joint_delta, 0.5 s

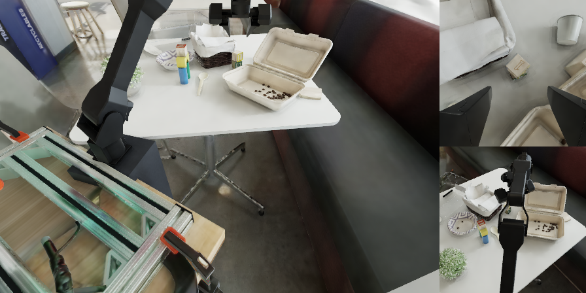R joints -23 133 128 -64 -17 -35, 509 -166 139, 44 13 -89, 26 -97 -2, 54. Camera -251 -346 376, 67 23 -70, 30 -95 -2

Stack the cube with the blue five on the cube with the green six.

done
